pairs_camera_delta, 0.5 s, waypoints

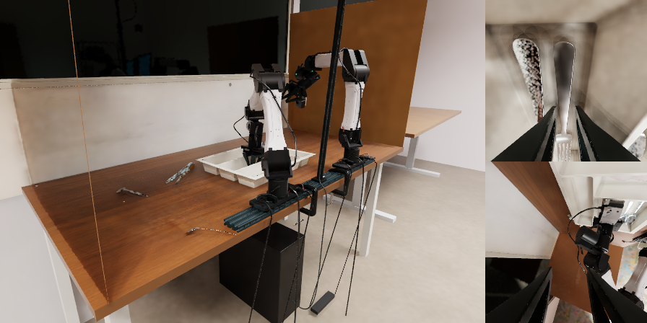R 202 -300 1366, -78 61 -12, 51 51 -69, 41. L 42 25 1235, -9 97 20, 73 21 -65, 23. Camera 428, 0 -95 -31

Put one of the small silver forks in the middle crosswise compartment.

R: position x=+0 y=+0 z=+0 rotation rx=+0.0 ry=+0.1 rz=+0.0 grip=+1 | L: position x=-5 y=-71 z=-35 rotation rx=+1.3 ry=-4.7 rz=-1.1 grip=-1
